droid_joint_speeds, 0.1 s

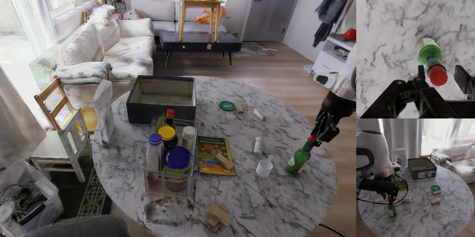R joints -5 -7 -19 -143 -2 138 -49, 420 -190 176, 0 -1 -100, -43 90 -1, 46. Camera 364 449 595, 59 -51 -63, -63 -78 5

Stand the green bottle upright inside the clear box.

[-0.01, 0.01, 0.01, -0.01, 0.01, 0.01, -0.01, 0.48]
